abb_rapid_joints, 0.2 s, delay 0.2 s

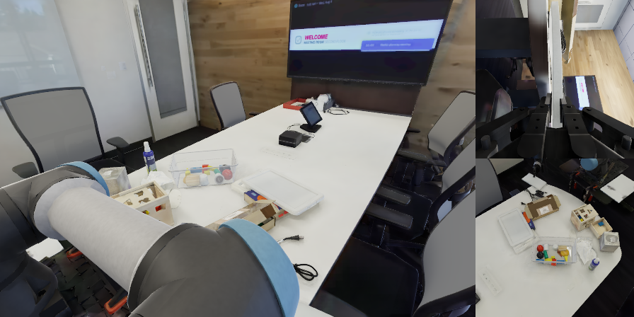R joints -266 -5 57 -49 -38 89, 361 -484 8, 75 66 4, -1 -4 100, 9. Camera 67 -512 636, 69 56 -45, 62 -78 -3
MoveAbsJ [-266.4,-5.1,57.5,-48.8,-37.8,88.6], vmax, fine, tool0;
g_MoveTo 9.2;

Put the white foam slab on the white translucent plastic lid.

MoveAbsJ [-266.5,-7.6,59.5,-48.3,-37.9,88.6], vmax, fine, tool0;
g_MoveTo 0.3;
